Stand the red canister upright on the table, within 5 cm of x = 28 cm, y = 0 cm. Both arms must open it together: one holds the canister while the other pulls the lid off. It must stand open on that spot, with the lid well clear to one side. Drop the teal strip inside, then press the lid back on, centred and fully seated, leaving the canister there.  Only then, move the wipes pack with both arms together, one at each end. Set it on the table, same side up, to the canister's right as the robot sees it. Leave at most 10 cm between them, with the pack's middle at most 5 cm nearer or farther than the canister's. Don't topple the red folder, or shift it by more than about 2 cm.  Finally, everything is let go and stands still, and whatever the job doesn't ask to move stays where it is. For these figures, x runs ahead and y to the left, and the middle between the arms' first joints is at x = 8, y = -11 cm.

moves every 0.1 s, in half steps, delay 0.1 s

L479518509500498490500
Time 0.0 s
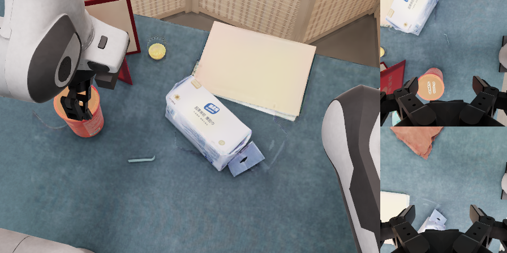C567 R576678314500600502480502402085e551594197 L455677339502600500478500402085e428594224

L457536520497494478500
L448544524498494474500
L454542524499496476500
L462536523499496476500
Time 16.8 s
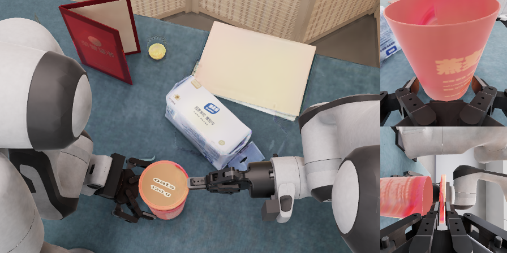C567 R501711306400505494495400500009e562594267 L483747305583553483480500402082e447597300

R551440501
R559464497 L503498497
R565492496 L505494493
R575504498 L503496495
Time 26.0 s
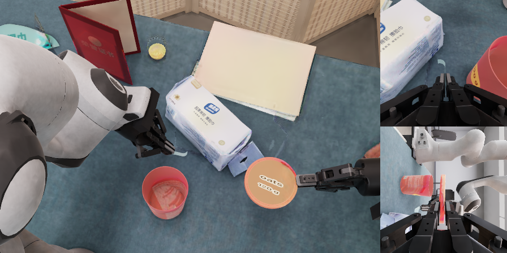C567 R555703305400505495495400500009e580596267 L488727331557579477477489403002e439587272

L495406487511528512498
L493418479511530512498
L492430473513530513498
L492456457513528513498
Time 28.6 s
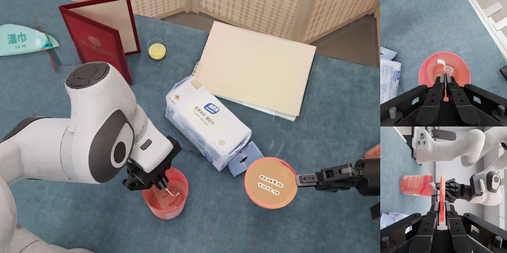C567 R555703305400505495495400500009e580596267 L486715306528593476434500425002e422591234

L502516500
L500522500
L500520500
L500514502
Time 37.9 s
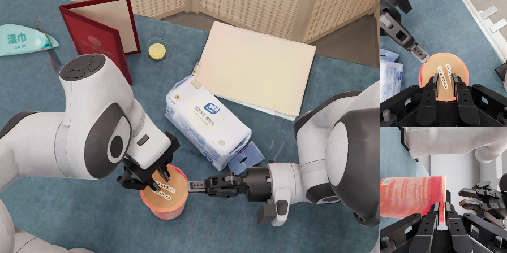C567 R500720306400499495501400501008e564603283 L486709305527593475433500426020e424593226

L515526493
L511516494
L505514497e513496505
L500516500e516496507
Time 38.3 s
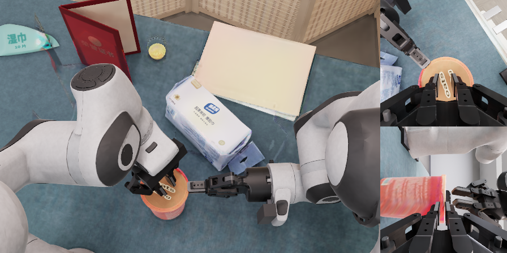C567 R500720306400499495500400501008e564603283 L488713304528593475433500426020e425592230

L500516500
L500512502
L502512500
L502514500
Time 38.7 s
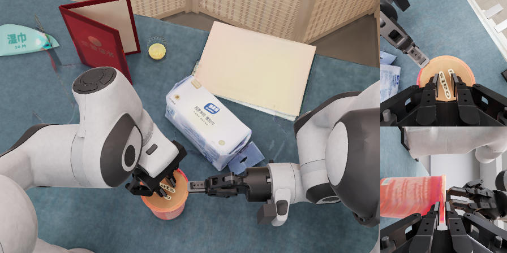C567 R500720306400500495500400501008e564603283 L488716304528593475433500426020e427591231

L502516500
L498512500
R496496501 L498506500
R496496501 L498506500
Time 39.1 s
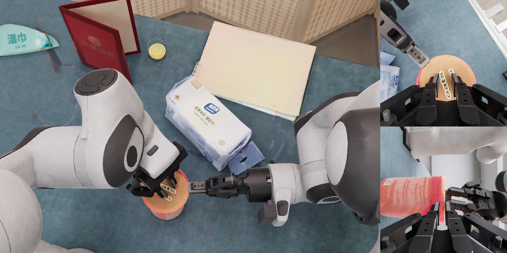C567 R501720306400500495500400500008e564603283 L488717304528593475433500426020e428590233

R496496501 L498506500
R496496501 L498506500
R496496501 L498506500
R496496501 L500506500
R496496501 L500506500
R496496501 L500506500
R496496501 L500506500
R496496501 L500506500
R496496501 L500506500
R496496501 L500506500
R496496501500500502517 L500506500
R496496501500500502517 L500506500
R496496501500500502517 L500506500
R498500500500500500509 L498506500
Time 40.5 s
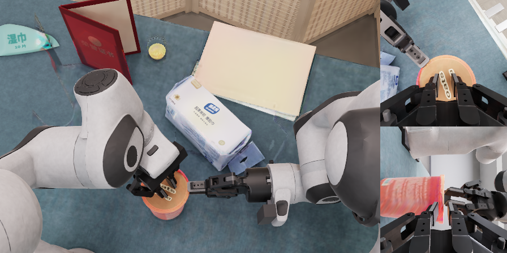C567 R500720306400499494501400500025e564603283 L488717304528593475433500426020e428590233

L498506500
R507500503 L498506500
R504498501 L498506500
L498506500
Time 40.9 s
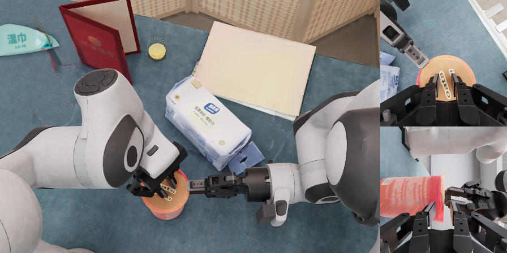C567 R500720306400500495500400500026e564603283 L488717304528593475433500426020e428590233

L498506500
L498506500
L498506500
R523498501 L498480500
R548498502 L498454500
R556496510508500490524 L498440517500500500530
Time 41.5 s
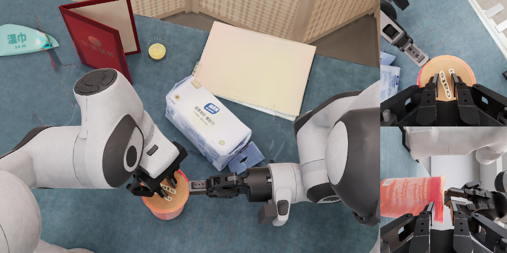C567 R504720306400500494500400500026e564602281 L488713305528593475433500426020e428591231

R546494512516500480524 L497448531500500502530
R525490511523496472521 L495482552500500502526
R522490507522496471513 L497502560500502502519
R528494508520498471505 L498510564500502502510
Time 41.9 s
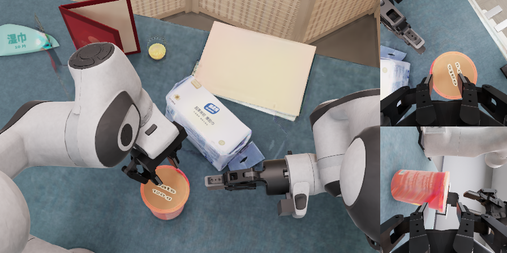C567 R511718309402518493483402485050e564596271 L488707313527593476432500426048e429591232

R531492510520498471500 L498508566503502503500
R527492510522498471500 L500502564
R527494512522498471500 L497504562
R527496510521498473500 L495508562500502502500
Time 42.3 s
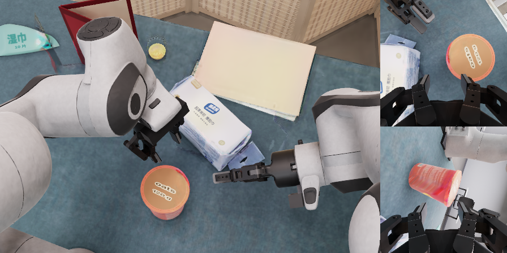C567 R517717311408539496464412470050e562589256 L488709326525594477432500427050e435587246

R527498510521498473500 L496508564503502503500
R524500515522498471500 L500504564
R523500513522498471500 L498504564502502502500
R522502516522498471500 L496506564503502503500
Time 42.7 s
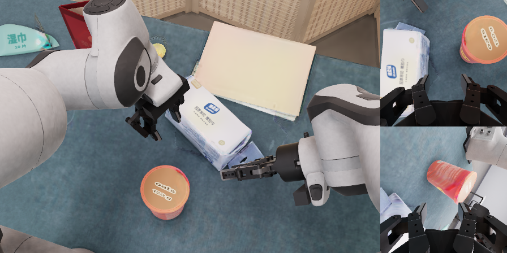C567 R521716314418557501449427455050e560586243 L487710339524595478431500428050e439586259

R524504515523498472500 L498508564
R522508518523498472500 L497510562503502503500
R520508518523498472500 L497510562
R519510520522498471500 L496514564502502502500
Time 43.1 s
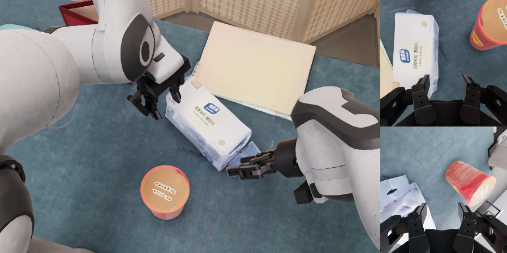C567 R526718318431571510437447443050e558585234 L487712352521595479430500429050e442587271

R517510521522498471500 L497516562
R517512523523498472500 L497520562503502503500
R519512522523498472500 L497520560
R513508513513500483500 L500512537
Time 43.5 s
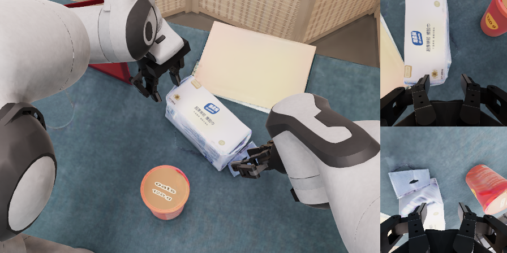C567 R530720323446582521430471434050e556585230 L487716364520596480429500430050e444589282

R511506512511502485500 L497510531
R513506513515500484500 L496510529502502502500
R514510515517500482500 L498514539
R503508505506500490500 L499512523
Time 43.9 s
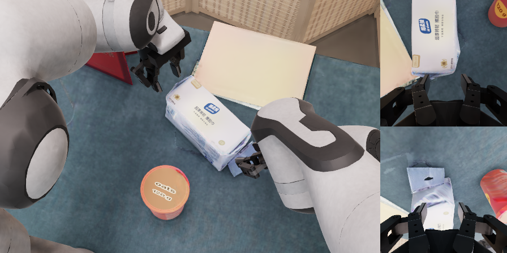C567 R531721325455585529428485432050e555585230 L486719371519596480428500430050e445591288

R508506508505500493500 L500506516
R510504510507500492500 L498502517502500502500
R510506510508500490500 L497506521
R506506507507500492500 L498510517
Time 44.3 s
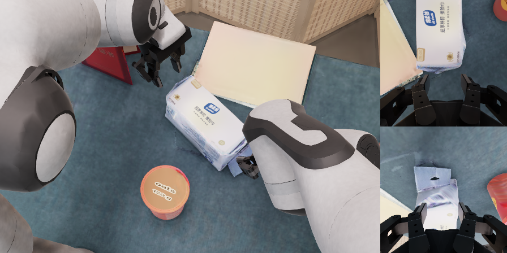C567 R533722327460586532428492431050e555585232 L486720374519596481428500430050e446593292

R506504507505500493500 L497506515
R508504507505500493500 L497504515
R506504507507502492500 L497504515500500502500
R504502507505502495500 L498504511
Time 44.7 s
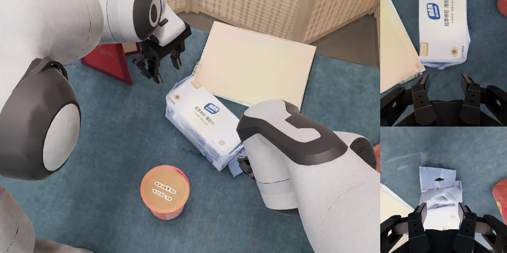C567 R533722328464586535428498430050e554586233 L486722377519596481428500430050e446594294

R505504503 L499500506
R504502501
R504502501
R504502501
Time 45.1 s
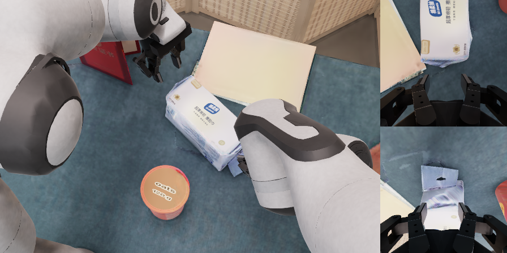C567 R533722328465587536428500430050e554586234 L486722378519596481428500430050e446594295

R504502501
R504500501
hold
hold
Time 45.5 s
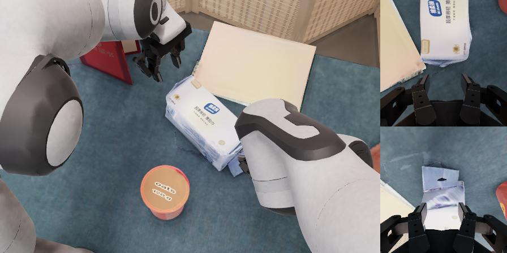C567 R534722328465587536428500431050e553586237 L486722378518596481428500430050e447595296

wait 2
R496528501 L501528496
R492548502 L502548491
R493548504 L503548495
R493532508 L508536498502502500500
R493520508 L508524498
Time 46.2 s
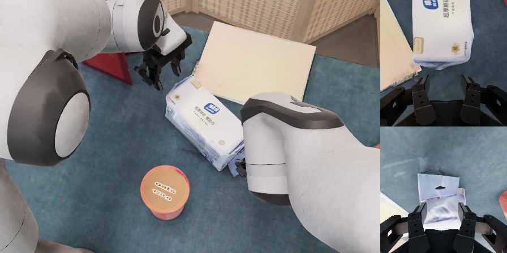C567 R533730329465587536428500431050e552587246 L486730376518597481428499431050e448596299

R494530501 L507530496
R497522505 L504524499
R497514507 L504514501
R497510505 L506510499
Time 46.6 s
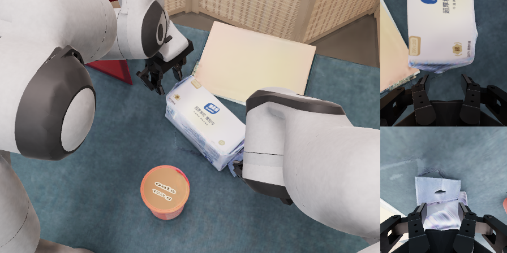C567 R532735329465587536428500431050e552588252 L487734375517597481428499431050e449598301

R495516503 L508516498
R497516503 L508520498
R497514505 L506518499
R497514505 L506516499
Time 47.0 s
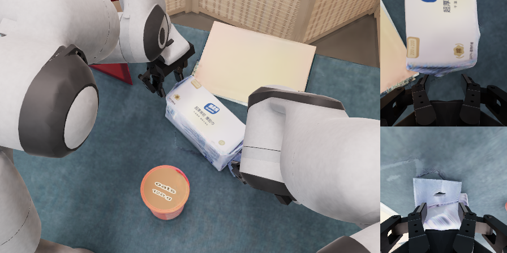C567 R531737330465587536428500431050e552589256 L487737375517597481428499431050e449598302

R497512505 L504512499
R500506502 L504506501
L504502501
hold
